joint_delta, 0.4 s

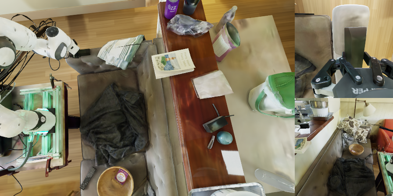R joints 57 36 8 -129 -2 172 67, 214 522 292, -1 17 -98, 1 98 17, 54. Camera 681 -138 1354, 3 21 -98, 99 -13 0

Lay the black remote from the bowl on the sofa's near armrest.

R508494489503494494502460
